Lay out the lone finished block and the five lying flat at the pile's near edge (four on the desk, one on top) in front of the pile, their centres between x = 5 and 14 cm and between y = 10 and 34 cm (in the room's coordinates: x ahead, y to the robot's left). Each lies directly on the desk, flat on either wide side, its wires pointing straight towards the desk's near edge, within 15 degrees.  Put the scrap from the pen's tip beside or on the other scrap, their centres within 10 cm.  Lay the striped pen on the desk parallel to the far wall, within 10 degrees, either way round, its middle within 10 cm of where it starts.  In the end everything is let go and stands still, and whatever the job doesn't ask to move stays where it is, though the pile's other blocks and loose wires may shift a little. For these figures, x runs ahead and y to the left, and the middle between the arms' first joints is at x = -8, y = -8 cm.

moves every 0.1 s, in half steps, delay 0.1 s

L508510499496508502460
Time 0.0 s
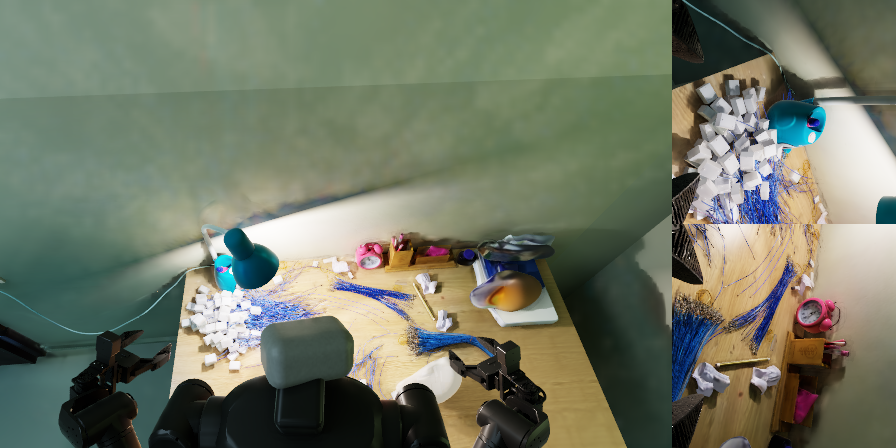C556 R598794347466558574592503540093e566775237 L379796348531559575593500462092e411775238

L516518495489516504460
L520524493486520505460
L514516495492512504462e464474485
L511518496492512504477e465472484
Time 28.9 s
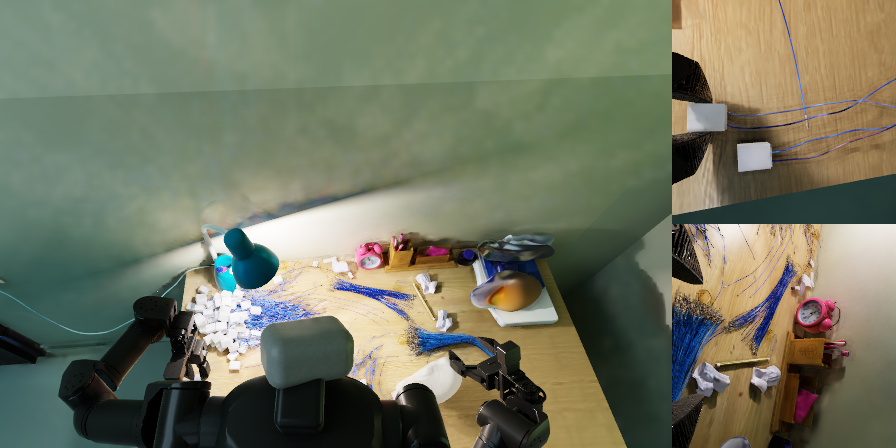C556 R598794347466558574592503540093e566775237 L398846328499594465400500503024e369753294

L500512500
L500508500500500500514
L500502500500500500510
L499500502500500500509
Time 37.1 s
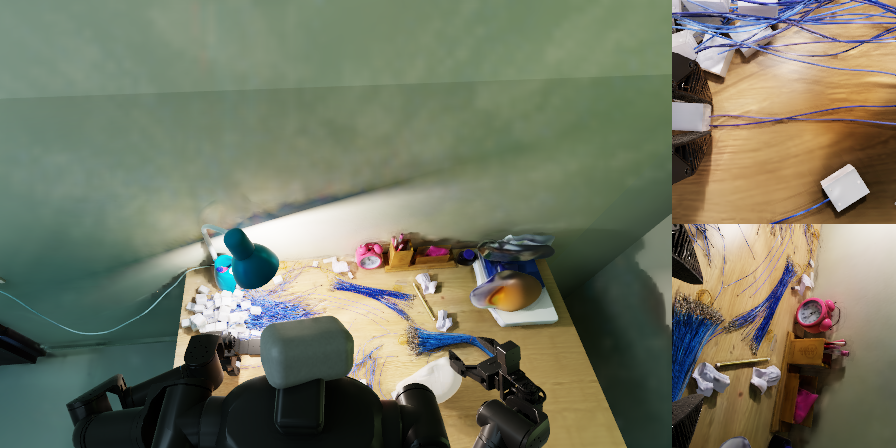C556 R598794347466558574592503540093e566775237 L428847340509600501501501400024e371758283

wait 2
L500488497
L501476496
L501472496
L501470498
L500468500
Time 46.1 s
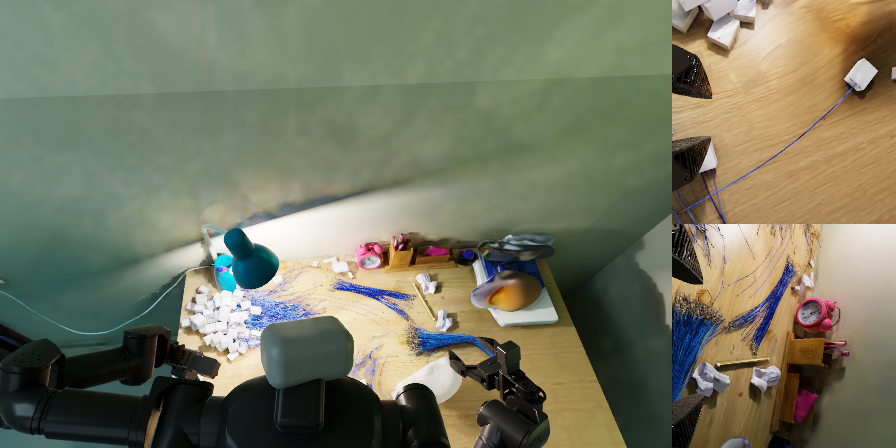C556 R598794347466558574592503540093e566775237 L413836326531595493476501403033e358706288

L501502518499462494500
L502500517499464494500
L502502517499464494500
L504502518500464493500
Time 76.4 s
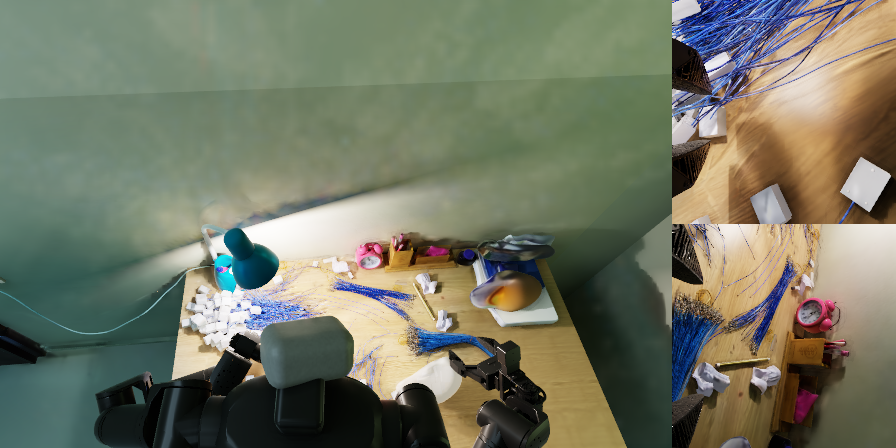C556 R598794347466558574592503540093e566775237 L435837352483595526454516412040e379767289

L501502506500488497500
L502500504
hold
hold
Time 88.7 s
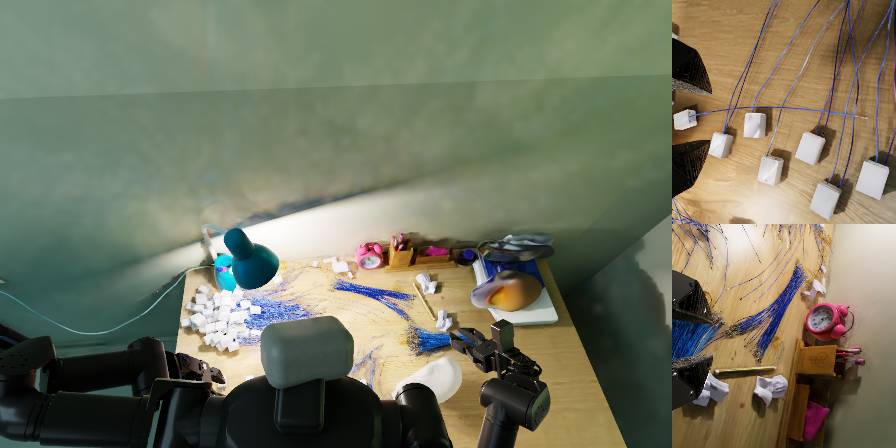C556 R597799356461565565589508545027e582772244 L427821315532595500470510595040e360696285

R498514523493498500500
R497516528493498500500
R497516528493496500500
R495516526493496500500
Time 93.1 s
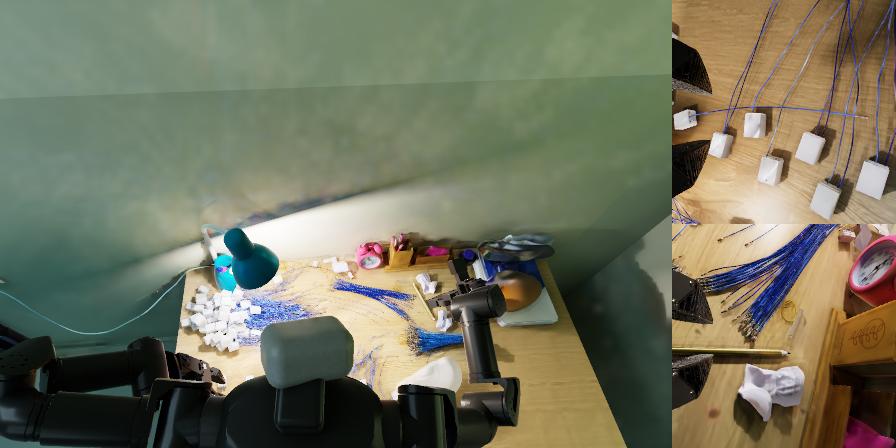C556 R591831394466588533588517544027e597767296 L427821315532595500470510595040e360696285

R498506506
R501506506498500499500
R500506507
R500506507498500499500
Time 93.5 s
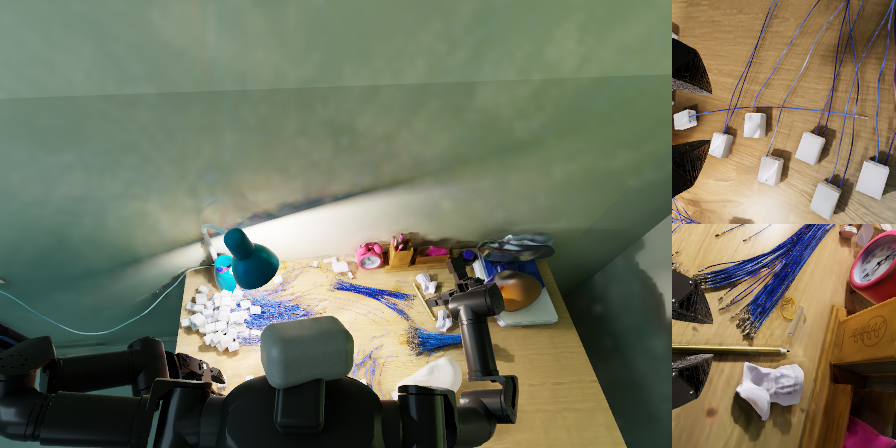C556 R591832395467588533588517544027e597767297 L427821315532595500470510595040e360696285

R500506507
R500506507498502499500
R498506506
R498504503
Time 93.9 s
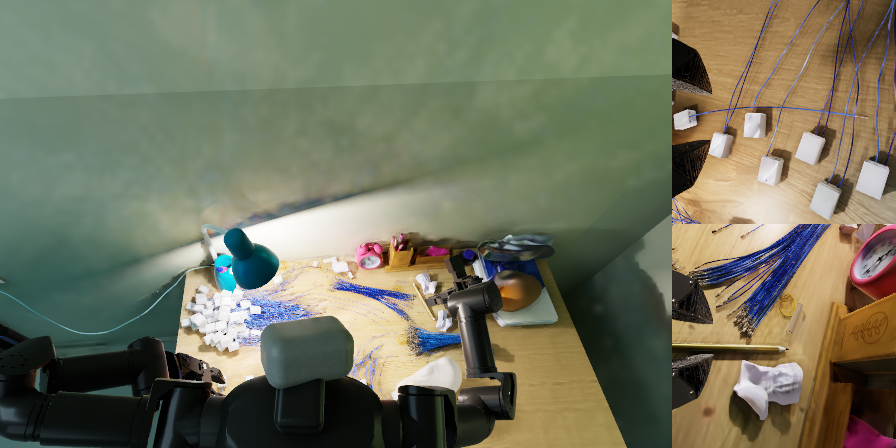C556 R590834396467589532589517543027e596767299 L427821315532595500470510595040e360696285

hold
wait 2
R500512503491500488500
R500524503485502476500
R494518508487500480500
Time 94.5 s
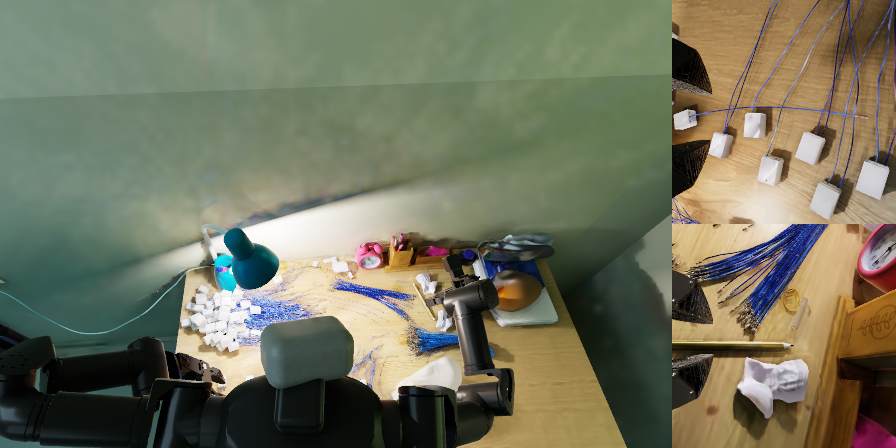C556 R591836396476593527590511541027e595766303 L427821315532595500470510595040e360696285

R492520507487500480500
R499526504484502475500
R492522507487500480500
R494520508493500490500
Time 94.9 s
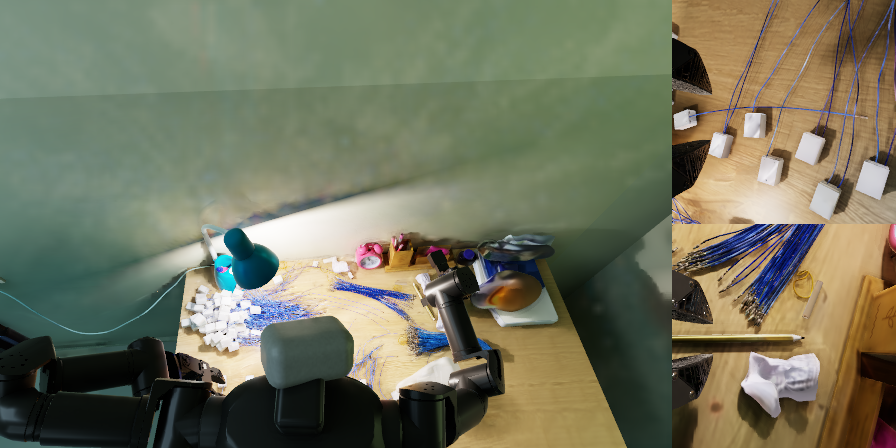C556 R590841397489598518592502540027e591765311 L427821315532595500470510595040e360696285

R501524506496500492500
R499520502496500495500
R496518502
R498516506
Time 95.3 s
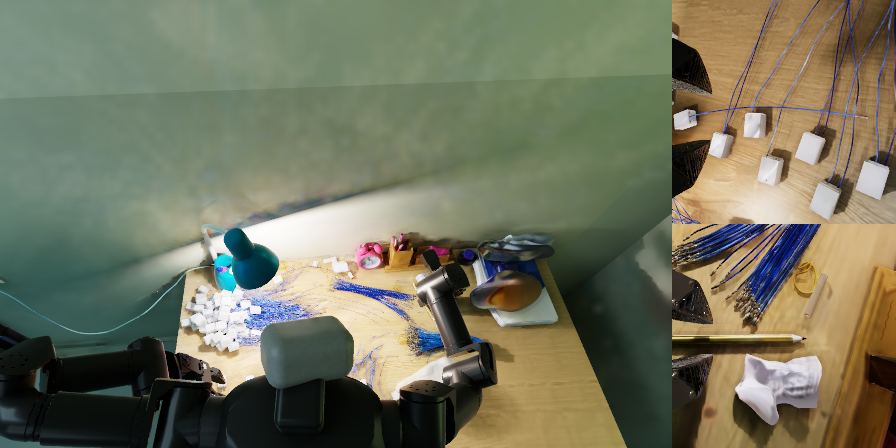C556 R590845398493599516592500540027e588765314 L427821315532595500470510595040e360696285

R498516503
R500512503
R500506503500500500474
R500502500500500500474
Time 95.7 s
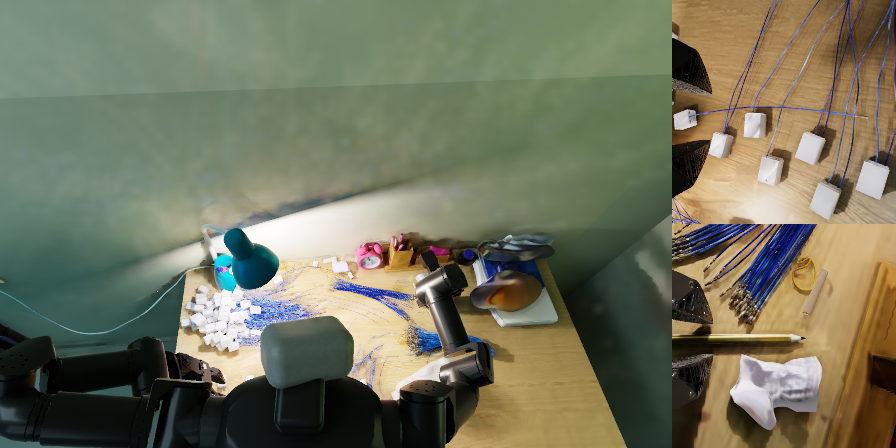C556 R590848398493599516592500540020e587766315 L427821315532595500470510595040e360696285

R500500500500500500482
R500500500500500500494
R500500500500500500494
R500500500500500500494
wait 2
R500488500
R500476500502500501494
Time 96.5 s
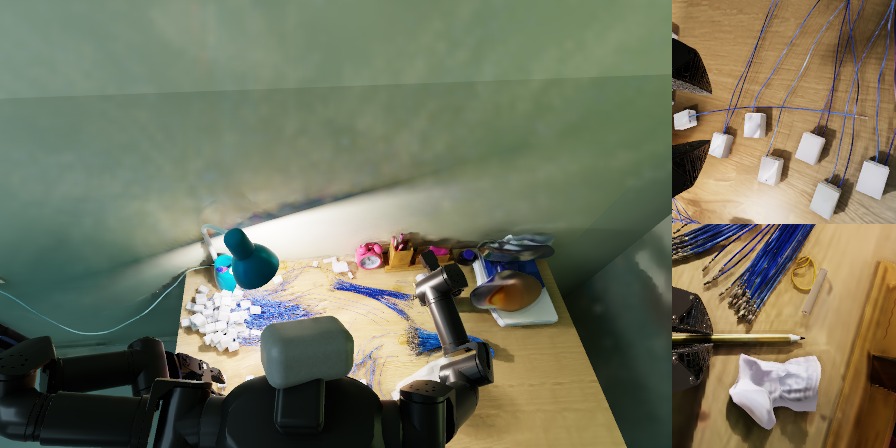C556 R590847398493599516592500539008e586766315 L427821315532595500470510595040e360696285

R500472503e504502491
R502472501504500501494e503504492
R494474498
R498474499
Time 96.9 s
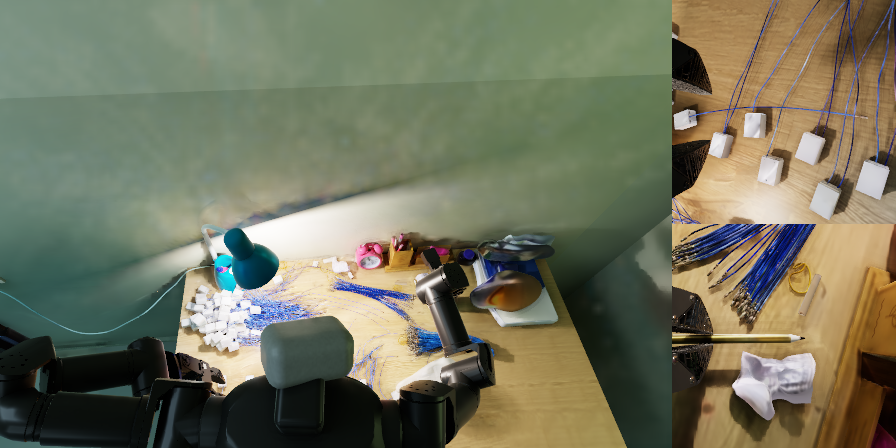C556 R590842398493598517592500539008e588766314 L427821315532595500470510595040e360696285

R502472501502500501494
R500468503
R500470503503498502494
R500482503
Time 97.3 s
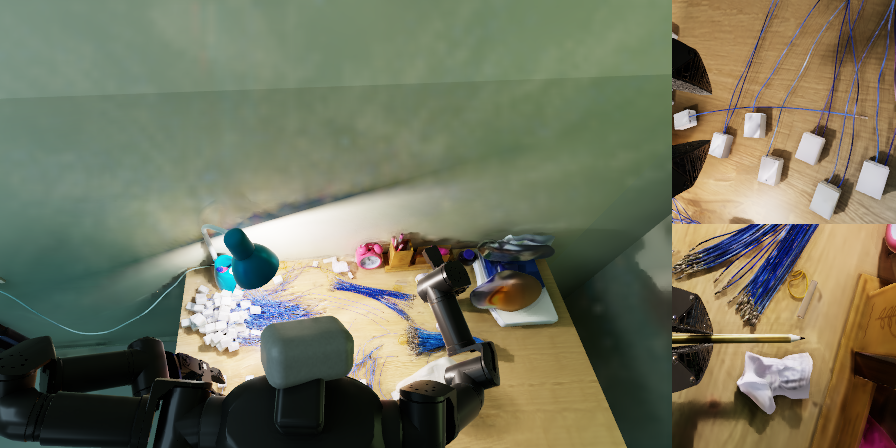C556 R590836399492598519592500540008e590764313 L427821315532595500470510595040e360696285

R500496500
hold
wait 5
R508498503502486494494
R516498505504470491494
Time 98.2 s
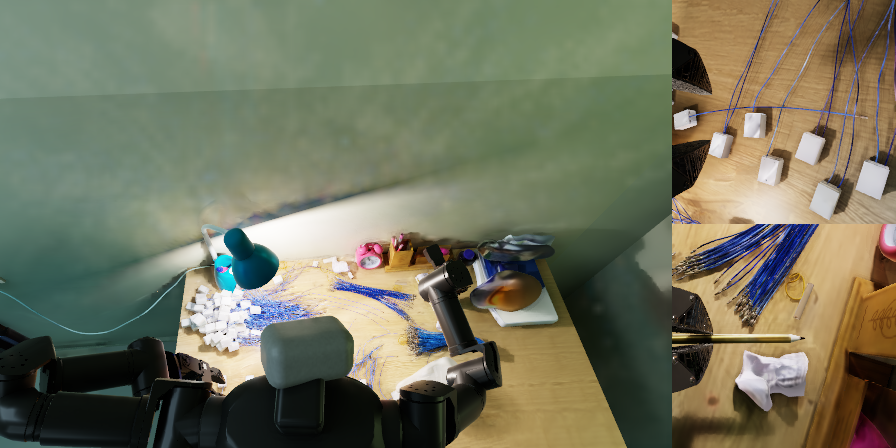C556 R590835399492598519590499543008e592763312 L427821315532595500470510595040e360696285

R522498504504464488494
R523500502504464488494
R522500504507464488494
R525500504507464488494
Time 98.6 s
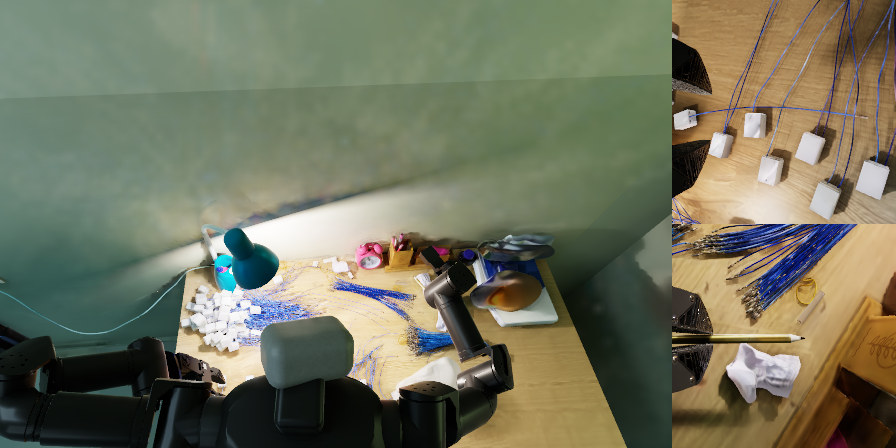C556 R594835401494597522575490565008e597760308 L427821315532595500470510595040e360696285

R523502502508464489494
R525500504507464490494
R525502504509464492494
R526502505509466492494
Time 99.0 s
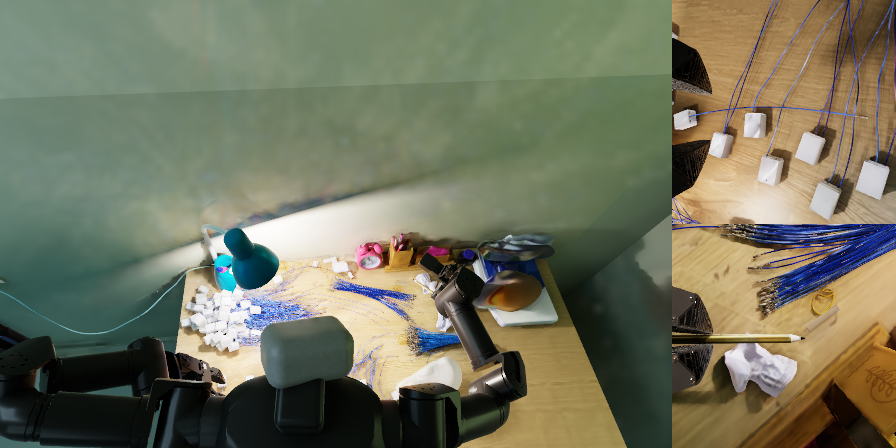C556 R597834403493596527553481582008e603757303 L427821315532595500470510595040e360696285

R529506502509466492494
R529504504510466493494
R530504503510466493494
R529504504510466493494
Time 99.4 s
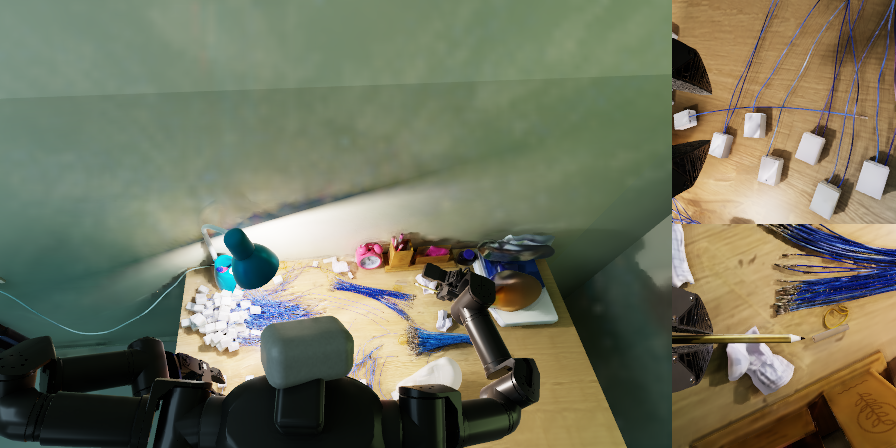C556 R601835404490594532529472591008e607754300 L427821315532595500470510595040e360696285

R529506504512466494494e508492493
R529506504511466496494
R531506506511468498494
R533504510512468497494
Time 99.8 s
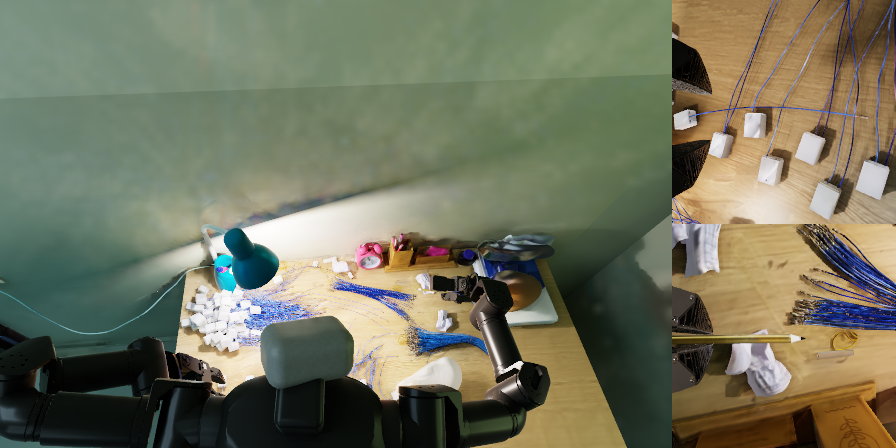C556 R604836405482591536503464593008e608752300 L427821315532595500470510595040e360696285

R527514508508480496494
R518522506504490498494
R504522505503492500494
R506522505
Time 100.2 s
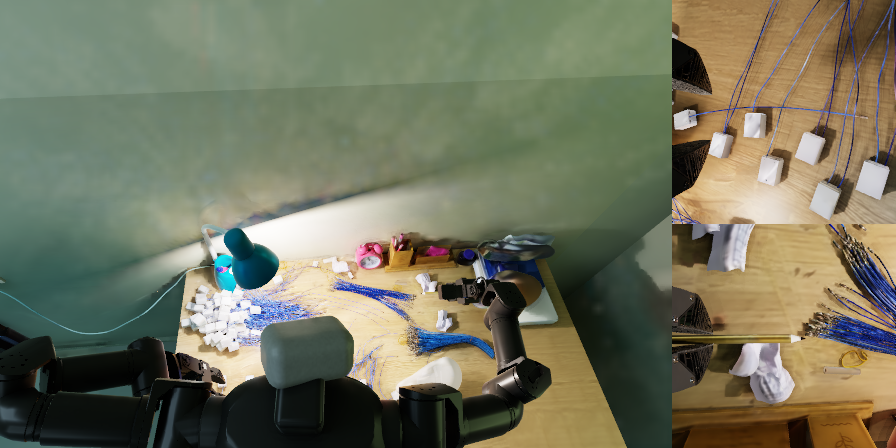C556 R608840405479590538492460591008e607752303 L427821315532595500470510595040e360696285

R504524505
R500526503
R500522503
R500520503
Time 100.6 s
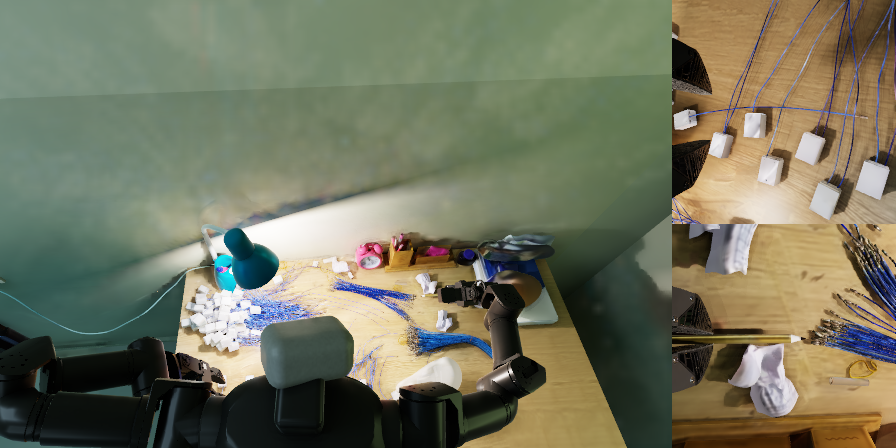C556 R608845406479590538492460591008e604753306 L427821315532595500470510595040e360696285

R500514503
R500512503
R502504504502500501514
R500500503502500501512
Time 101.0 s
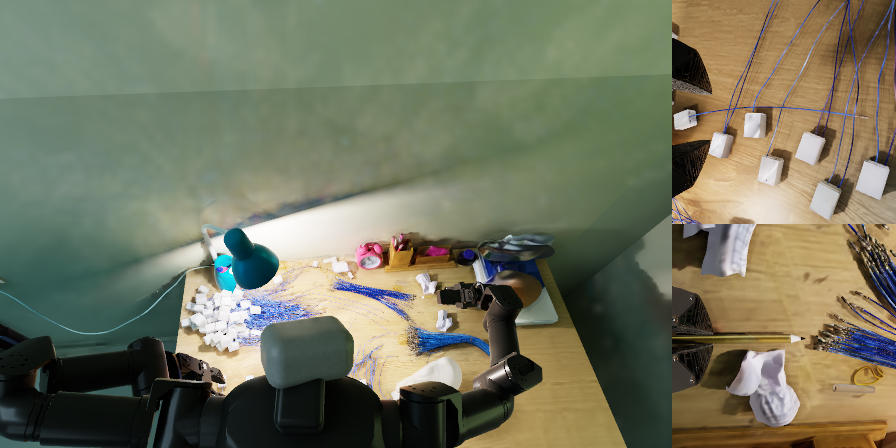C556 R608847406479590538492460591009e603754307 L427821315532595500470510595040e360696285

R500500503500500500510
hold
hold
R501504498
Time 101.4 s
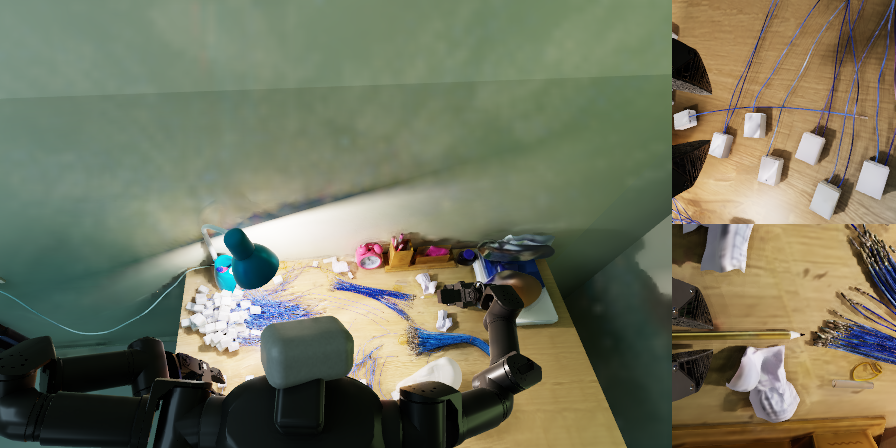C556 R608847406479590539492459591018e603754308 L427821315532595500470510595040e360696285

R501504498
R501494498
R500484497
R500472497
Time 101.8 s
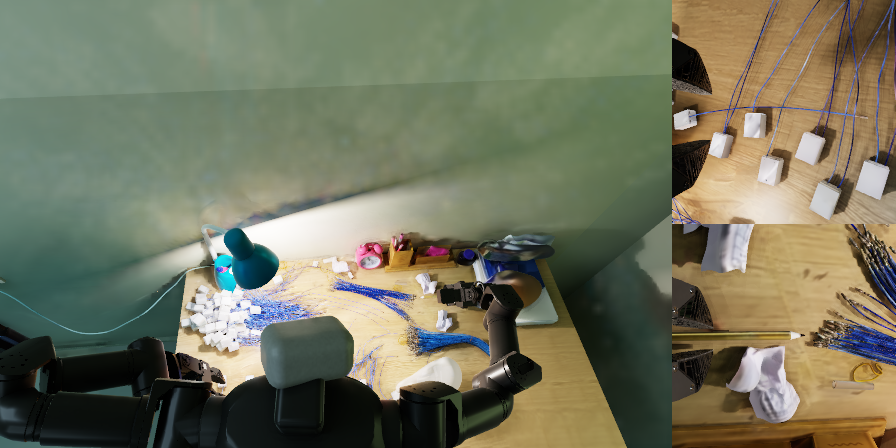C556 R608846406479590537492460591018e604754307 L427821315532595500470510595040e360696285

R500464503
R501464506
R499466504
R499464504
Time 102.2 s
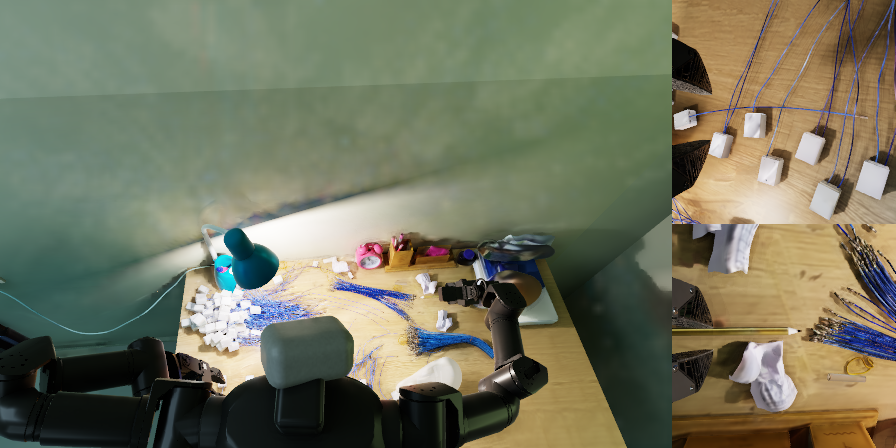C556 R608840406479590537492460591018e606752304 L427821315532595500470510595040e360696285

R500464503
R502466504
R500478503
R500490503
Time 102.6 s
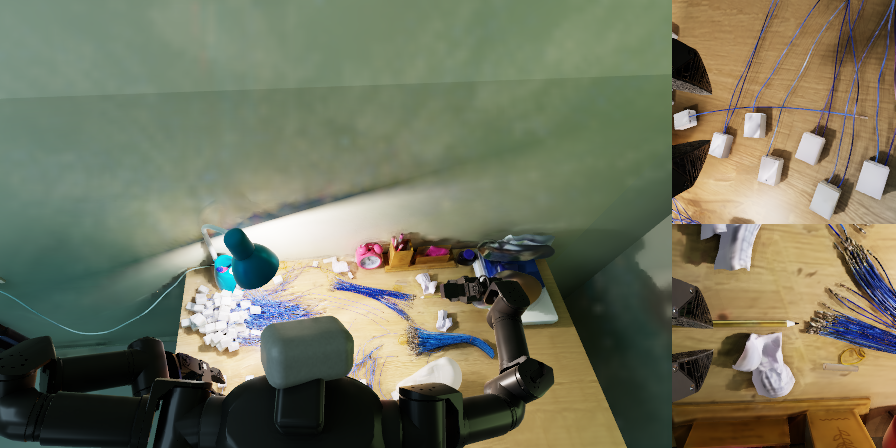C556 R609835406479590538492460591018e608750302 L427821315532595500470510595040e360696285

R499496502
R500494503
R500494503
R500494503
R500496503
R499496502
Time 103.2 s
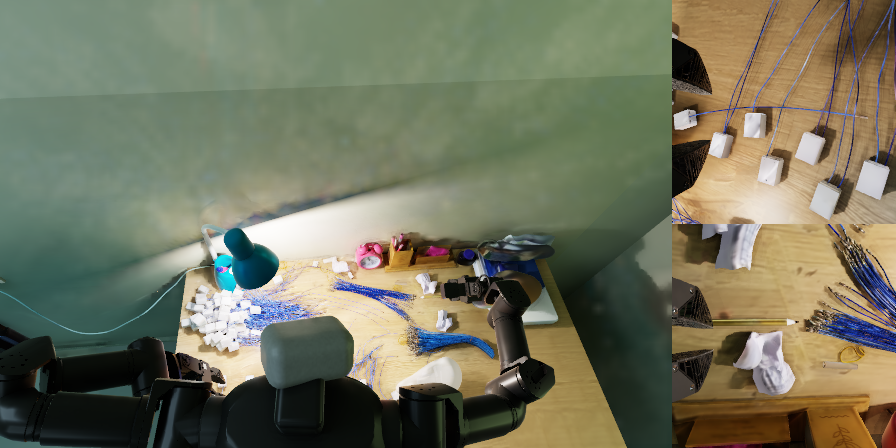C556 R609835406479590538492460591018e608750302 L427821315532595500470510595040e360696285

hold
hold
hold
hold
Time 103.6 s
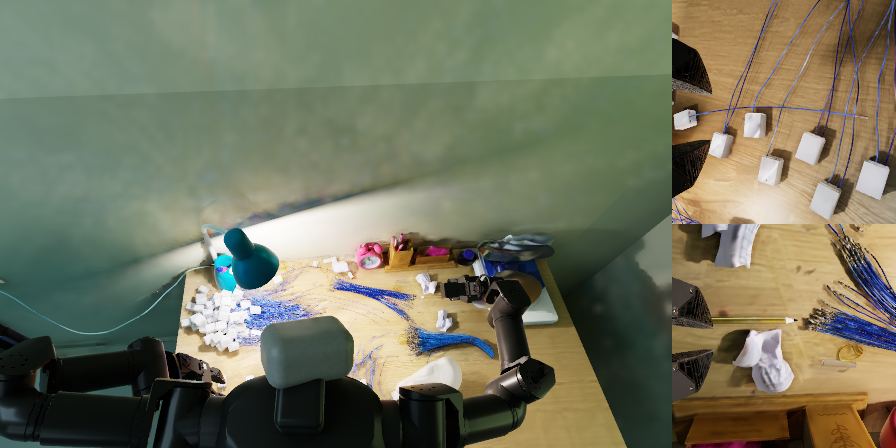C556 R608834406479590538492459591018e608750302 L427821315532595500470510595040e360696285

R496500502495516504540
R492496504491530508540
R481494506490532513540
R479496504492532514540
